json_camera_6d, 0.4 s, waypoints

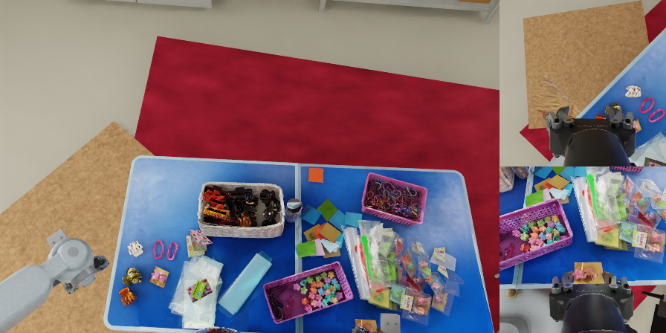R 343 476 1295, 1 11 99, 100 7 -2, 65. L -451 314 1247, -18 37 91, 73 -57 37, 80. Camera 1434, 2 -44 -90
{"right": {"position": [0.343, 0.476, 1.295], "rotation": [0.070, -0.992, 0.108, 0.998, 0.069, -0.017], "gripper": 0.065}, "left": {"position": [-0.451, 0.314, 1.247], "rotation": [-0.654, -0.738, 0.166, 0.734, -0.568, 0.372], "gripper": 0.080}}

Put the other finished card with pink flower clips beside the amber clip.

{"right": {"position": [0.211, 0.444, 1.267], "rotation": [-0.187, -0.980, 0.068, 0.975, -0.176, 0.135], "gripper": 0.052}, "left": {"position": [-0.451, 0.314, 1.247], "rotation": [-0.655, -0.737, 0.166, 0.734, -0.568, 0.373], "gripper": 0.080}}
